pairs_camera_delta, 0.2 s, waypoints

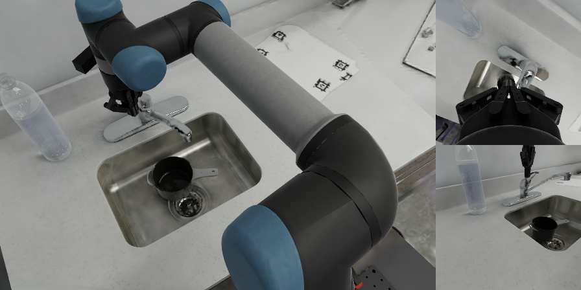R -204 -86 841, 0 53 85, 50 -73 46, 1. Camera 816, 0 -53 -85

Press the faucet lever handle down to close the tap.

position x=+4 y=+2 z=+0 rotation rx=+0.0 ry=+0.1 rz=+0.1 grip=-1
